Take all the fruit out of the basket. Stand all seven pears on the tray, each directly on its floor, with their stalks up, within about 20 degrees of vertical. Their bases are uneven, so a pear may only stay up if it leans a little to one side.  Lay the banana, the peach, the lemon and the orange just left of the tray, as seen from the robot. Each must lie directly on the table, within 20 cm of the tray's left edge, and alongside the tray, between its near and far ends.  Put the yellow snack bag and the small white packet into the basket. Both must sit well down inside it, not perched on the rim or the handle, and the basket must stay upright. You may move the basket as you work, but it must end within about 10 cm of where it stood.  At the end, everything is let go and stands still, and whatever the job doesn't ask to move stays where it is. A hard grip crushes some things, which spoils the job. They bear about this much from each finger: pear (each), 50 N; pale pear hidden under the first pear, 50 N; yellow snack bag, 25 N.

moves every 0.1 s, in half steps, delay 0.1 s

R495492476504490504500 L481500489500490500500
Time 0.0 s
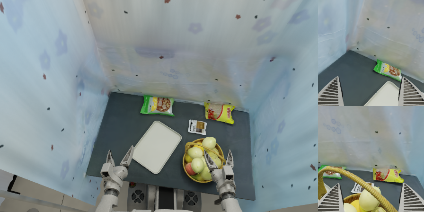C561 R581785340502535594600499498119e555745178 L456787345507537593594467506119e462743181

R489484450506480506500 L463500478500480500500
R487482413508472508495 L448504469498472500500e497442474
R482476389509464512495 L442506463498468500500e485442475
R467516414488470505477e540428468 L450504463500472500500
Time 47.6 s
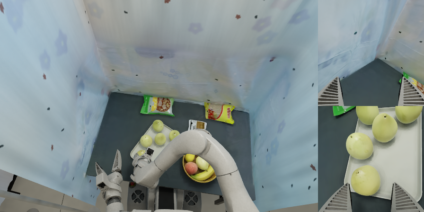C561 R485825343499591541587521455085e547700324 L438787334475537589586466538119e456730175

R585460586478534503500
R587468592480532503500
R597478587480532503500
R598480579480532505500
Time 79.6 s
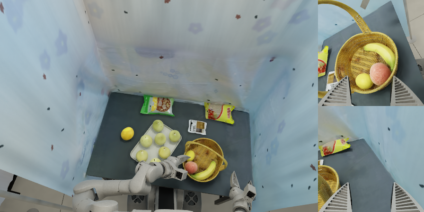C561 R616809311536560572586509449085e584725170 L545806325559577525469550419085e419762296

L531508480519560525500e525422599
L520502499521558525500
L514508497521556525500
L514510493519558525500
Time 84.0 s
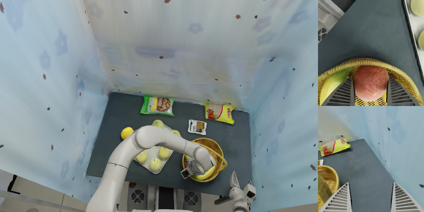C561 R616809311536560572586509449085e584725170 L553835331497598522447480583067e492699326

L500500494500500500495
L504492492498500500495
L504482494498500500505
L506462500502500500500
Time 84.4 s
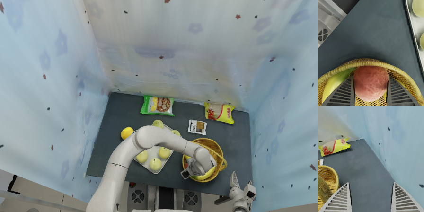C561 R616809311536560572586509449085e584725170 L553835330497598521447481583067e492698325

L504446504
L484426509510492505500
L463412514514484509500e503418480
L436428537516474507500e483416487
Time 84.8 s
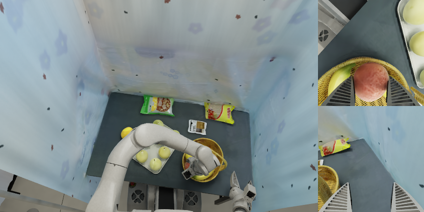C561 R616809311536560572586509449085e584725170 L551823329494597523445478580067e491691325

L409446567518466507500
L396464576514460503500
L394472576510458501500e446446505
L392478576510456501500e452446496
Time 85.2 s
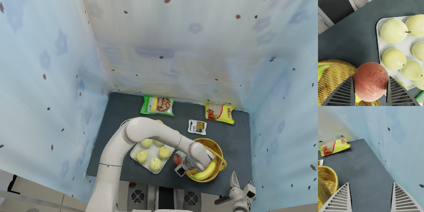C561 R616809311536560572586509449085e584725170 L533815339483594529429469563067e484679325

L402474581512458499500
L400480575510458499500
L398484573508458500500e454466496
L394486572508456498500e460464492
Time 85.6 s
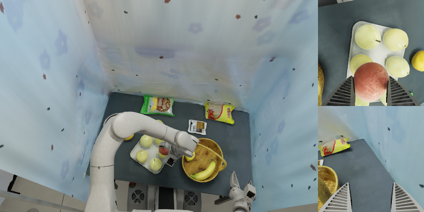C561 R616809311536560572586509449085e584725170 L511812353474593527414465537067e474672326

L398482575510456497500
L393488566510454497500
L389496558508452496500
L384506540508452494500e450486497
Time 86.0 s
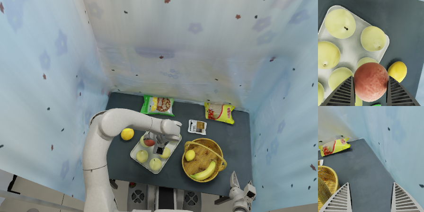C561 R616809311536560572586509449085e584725170 L489811365467592523407465507067e464669326

L383512530508450494500e452488494
L392520506506454492500
L395538481503454488500
L410560471503460488500
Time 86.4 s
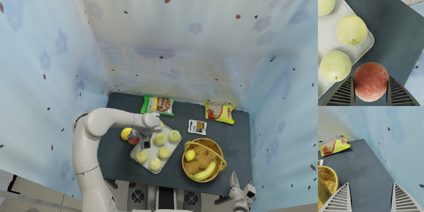C561 R616809311536560572586509449085e584725170 L466816368466593514408470475067e452669326

L427574474503468490500
L455570480502482494500
L479560489500490498500
L492534496
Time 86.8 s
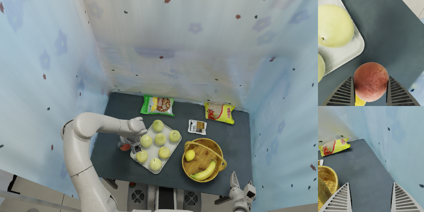C561 R616809311536560572586509449085e584725170 L454829364469595509413476457067e442675327

L494512500
L496500504
hold
hold
